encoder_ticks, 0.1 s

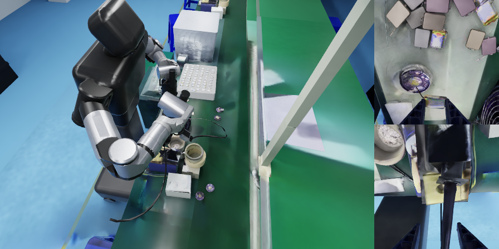R joints -75 -67 61 -124 -103 91 -14, 216 -164 225, -23 3 -97, -2 -100 -3, 41. L joints -4 50 -33 -140 44 88 -59, 169 142 68, 1 -21 -98, 100 2 0, 23. Camera 429 -646 1048, -11 59 -80, 98 19 0
1191,1287,2745,641,872,3082,1889,41,1999,2612,1675,456,2549,3053,1382,23

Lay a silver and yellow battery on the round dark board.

1192,1271,2742,647,861,3084,1898,40,2005,2606,1659,437,2531,3063,1369,12
